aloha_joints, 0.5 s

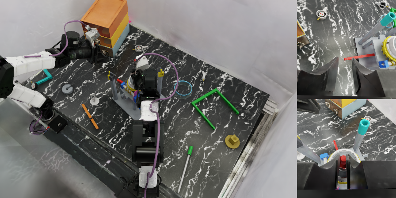R joints 36 96 58 21 -25 -7, 357 36 185, 46 85 -27, 88 -48 1, 14. L joints -2 69 38 6 20 -9, 358 228 174, 84 -38 -39, -29 -92 28, 30. Camera -167 -423 1105, 42 31 -85, 60 -80 1
[-0.037, 1.196, 0.662, 0.105, 0.347, -0.154, 0.33, 0.636, 1.681, 1.012, 0.374, -0.430, -0.129, 0.15]

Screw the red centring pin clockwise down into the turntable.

[-0.037, 1.196, 0.662, 0.105, 0.347, -0.154, 0.33, 0.891, 1.675, 0.998, 0.388, 0.426, 0.140, 0.00]
